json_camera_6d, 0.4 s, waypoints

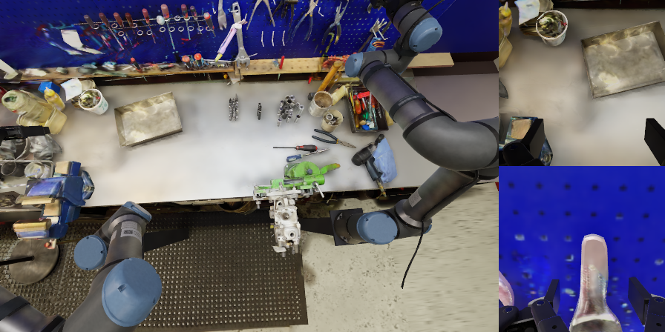R 500 -654 738, -9 -88 46, 100 -10 1, 64. L -647 -103 596, -8 -24 97, 99 -10 5, 88. Camera 995, 2 -26 -96
{"right": {"position": [0.500, -0.654, 0.738], "rotation": [-0.040, -0.457, -0.888, 0.995, -0.097, 0.006], "gripper": 0.064}, "left": {"position": [-0.647, -0.103, 0.596], "rotation": [-0.079, -0.967, -0.242, 0.994, -0.095, 0.054], "gripper": 0.088}}

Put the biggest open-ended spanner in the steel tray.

{"right": {"position": [0.500, -0.655, 0.740], "rotation": [-0.039, -0.458, -0.888, 0.995, -0.097, 0.006], "gripper": 0.060}, "left": {"position": [-0.647, -0.103, 0.596], "rotation": [-0.079, -0.967, -0.242, 0.994, -0.095, 0.054], "gripper": 0.088}}
